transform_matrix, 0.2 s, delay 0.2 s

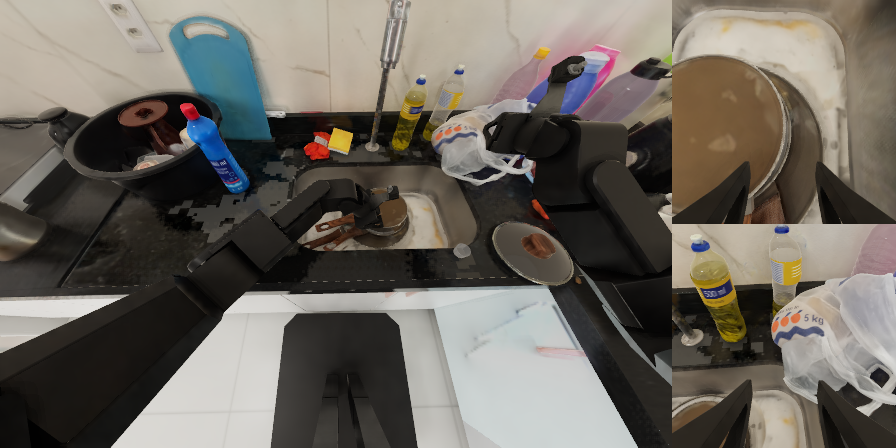R 597 -333 223, 89 -7 -46, -8 -100 0, 44. L 518 -107 -19, 5 -64 -77, -100 -8 -1, 45. Base. Camera 217 23 479, 50 0 -87, -1 -100 -1
right matrix: 0.456 -0.082 0.886 0.597 -0.042 -0.997 -0.071 -0.333 0.889 -0.005 -0.458 0.223; gripper: 0.044
left matrix: 0.055 -0.997 0.055 0.518 -0.768 -0.078 -0.636 -0.107 0.639 -0.007 -0.770 -0.019; gripper: 0.045
base: 0.000 0.000 0.000

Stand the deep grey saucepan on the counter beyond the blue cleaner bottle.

right gripper: 0.045
left matrix: 0.044 -0.998 0.035 0.518 -0.781 -0.056 -0.622 -0.116 0.623 0.000 -0.783 -0.035
